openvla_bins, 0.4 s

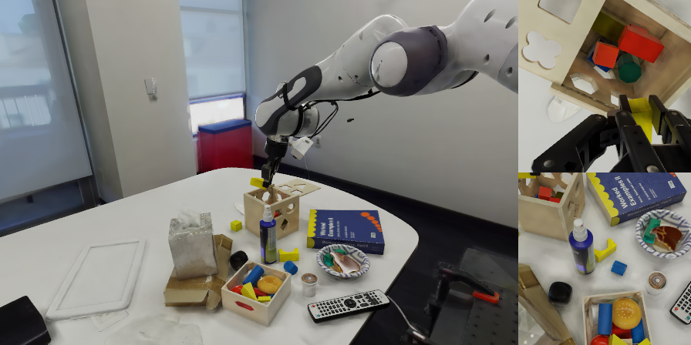R 29 34 1088, -19 86 47, -38 38 -84, 24. Camera 610, -3 -93 -36

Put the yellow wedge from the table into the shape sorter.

127 145 137 130 129 128 0
